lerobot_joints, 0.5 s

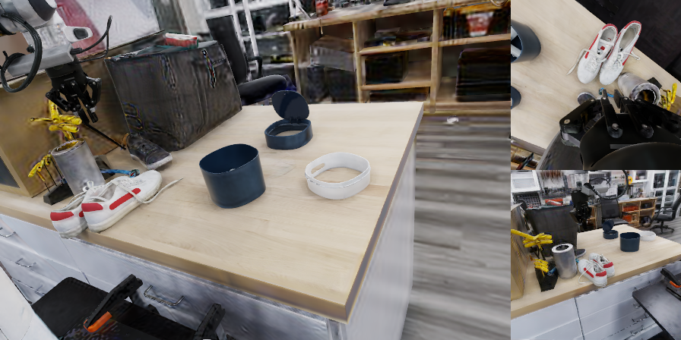R joints 18 14 24 -114 -9 127 14, 458 390 228, 3 -1 -100, -52 85 -2, 20. Camera -24 -415 431, 72 52 -47, 48 -85 -21
{"j1.pos": 17.8, "j2.pos": 13.7, "j3.pos": 24.3, "j4.pos": -113.6, "j5.pos": -9.0, "j6.pos": 126.7, "j7.pos": 14.2, "grip.pos": 22}

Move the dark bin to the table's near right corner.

{"j1.pos": 16.5, "j2.pos": 10.9, "j3.pos": 19.8, "j4.pos": -117.7, "j5.pos": -6.6, "j6.pos": 128.2, "j7.pos": 34.1, "grip.pos": 23}
